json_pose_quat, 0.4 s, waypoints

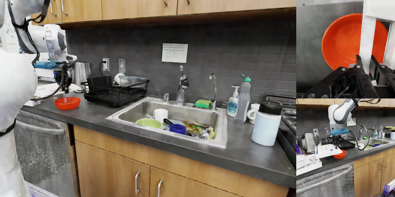R 522 327 98, 8 -2 -100, 18 98 -1, 18. Camera -151 -413 320, 91 32 -27, 34 -94 3
{"arm": {"position": [0.522, 0.327, 0.098], "rotation": [0.040, 0.089, 0.995, -0.008], "gripper": 0.018}}

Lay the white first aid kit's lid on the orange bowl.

{"arm": {"position": [0.491, 0.214, 0.085], "rotation": [0.045, 0.088, 0.995, -0.007], "gripper": 0.000}}
